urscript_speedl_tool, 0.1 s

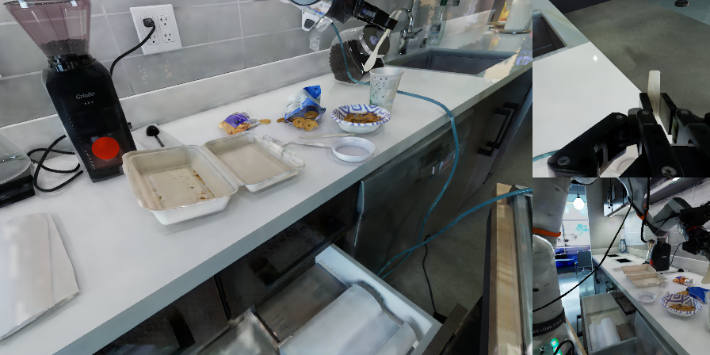R 295 66 735, 90 39 18, 15 10 -98, 10. Camera 301, -4 56 83, 100 8 0

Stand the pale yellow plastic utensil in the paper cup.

speedl(in_tool([0.005, -0.048, 0.066, 0.15, 0.23, -0.19]), a=5)
rq_move(255)
